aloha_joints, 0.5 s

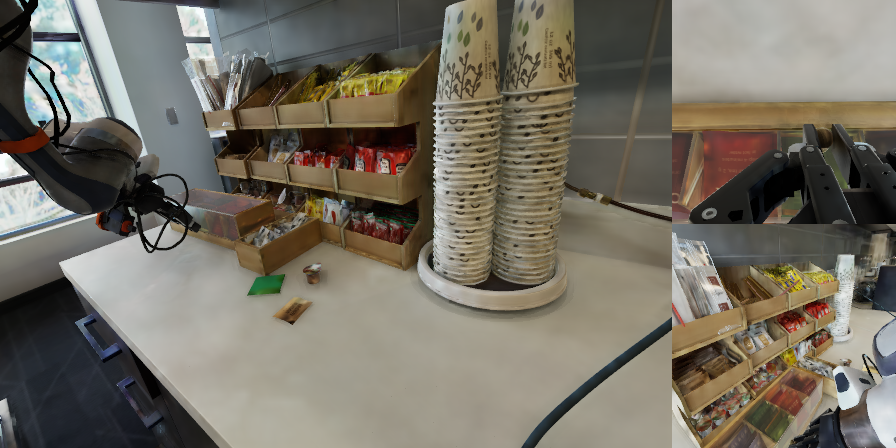R joints 16 13 14 -131 -88 160 108, 524 312 50, 61 3 -79, -6 100 0, 17. Camera 208 -504 329, 66 65 -38, 66 -75 -12
[0.285, 0.222, 0.247, -2.291, -1.541, 2.793, 1.883, 0.19]

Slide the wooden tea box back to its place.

[0.291, 0.281, 0.235, -2.221, -1.590, 2.764, 1.944, 0.00]
